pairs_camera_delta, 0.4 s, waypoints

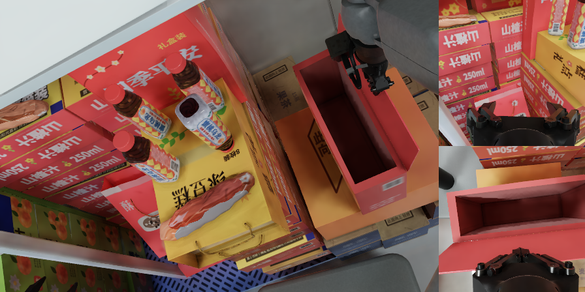R 336 -112 981, 33 34 88, -21 -88 42, 0. L -352 300 1010, 34 -58 74, 92 4 -39, 89. Camera 890, -36 -33 -87

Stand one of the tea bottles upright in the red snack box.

R: position x=-40 y=-9 z=-30 rotation rx=+0.5 ry=-1.4 rz=+1.2
